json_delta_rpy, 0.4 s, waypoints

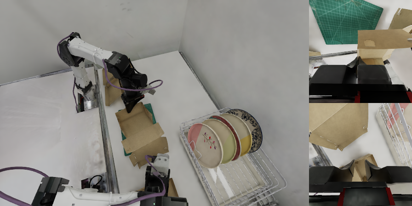R 283 -322 158, 30 61 -74, 90 -44 1, 35. L 244 9 191, 7 -32 -94, 17 -93 33, 2. Camera 253 -375 825, 16 51 -84, 95 -30 0

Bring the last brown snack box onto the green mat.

{"right": {"position": {"x": 1.1, "y": 2.9, "z": -0.5}, "rotation": {"roll": 0.0, "pitch": 0.0, "yaw": 0.3}}, "left": {"position": {"x": -8.1, "y": -35.8, "z": -8.2}, "rotation": {"roll": -0.7, "pitch": 0.7, "yaw": -7.3}, "grip": 0.00}}
